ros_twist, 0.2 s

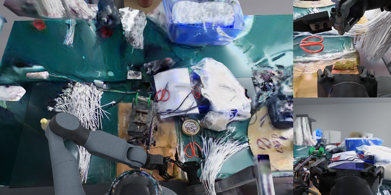R 313 -228 157, 99 7 -10, 7 -100 -1, 103. L 226 -179 10, -8 -67 -74, -99 13 0, 74. Camera 9 -24 1273, 46 -1 -89, -3 -100 0

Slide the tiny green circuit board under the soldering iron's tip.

right_twist: {linear: {x: 0.000, y: 0.000, z: 0.000}, angular: {x: 0.00, y: 0.00, z: 0.00}}
right_gripper: {position: 0.103}
left_twist: {linear: {x: 0.002, y: 0.001, z: 0.000}, angular: {x: 0.00, y: 0.00, z: 0.00}}
left_gripper: {position: 0.074}
